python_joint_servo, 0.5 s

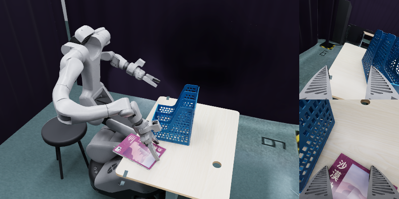R joints -40 -70 -56 -116 109 -55 -40, 521 -231 18, 41 14 -90, 33 -94 0, 120. L joints 156 -3 -14 -167 -31 30 4, 355 266 163, 92 1 -40, 13 -95 29, 119. Camera 830 -1240 1102, -27 78 -56, 94 33 0
right.servo_j([-0.699, -1.224, -0.969, -2.026, 1.901, -0.957, -0.706])
right.gripper.move(0.120)
left.servo_j([2.724, -0.061, -0.248, -2.920, -0.538, 0.519, 0.067])
left.gripper.move(0.119)

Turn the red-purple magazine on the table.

right.servo_j([-0.638, -1.238, -0.917, -2.048, 2.042, -1.045, -0.789])
right.gripper.move(0.119)
